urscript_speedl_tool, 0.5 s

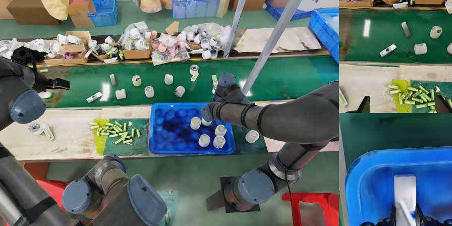R 260 953 564, 0 100 0, -4 0 -100, 28. L -456 549 447, -3 88 48, 100 0 6, 88. Camera 975, -2 86 51, 100 2 0

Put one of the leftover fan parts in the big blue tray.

speedl(in_tool([0.001, 0.000, -0.052, 0.00, 0.00, 0.00]), a=5) # right
rq_move(128) # right
speedl(in_tool([0.000, 0.000, 0.000, 0.00, 0.00, 0.00]), a=5) # left
rq_move(0) # left
